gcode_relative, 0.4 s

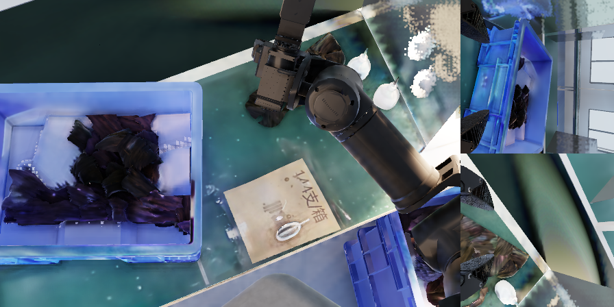R 591 -303 134, 51 -39 -77, -62 -78 -2, 65. L 259 232 190, 95 -12 -29, -12 -99 3, 92. Camera 134 2 1101, 30 -12 -95, -38 -93 0

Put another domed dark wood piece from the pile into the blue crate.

T1 G91 G1 X16.2 Y-86.3 Z-54.7 A2.7 B3.4 C-20.5 S64.8
